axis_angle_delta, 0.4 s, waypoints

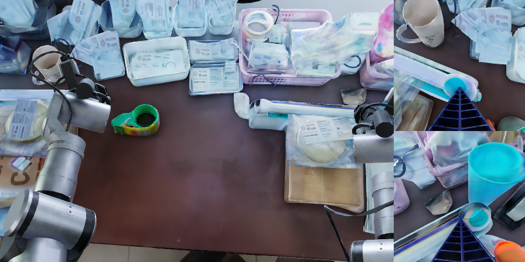R 617 -486 97, 66 -36 -66, -48 -88 0, 0. L 642 349 99, 58 26 -77, 42 -91 1, 0. Camera 194 12 1028, 35 1 -94, 4 -100 0

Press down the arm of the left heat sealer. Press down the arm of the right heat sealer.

right position: -0.2 1.7 8.5; rotation: 0.41 0.75 -0.52 3.4
left position: -0.2 1.2 6.6; rotation: 0.20 0.79 0.58 1.2
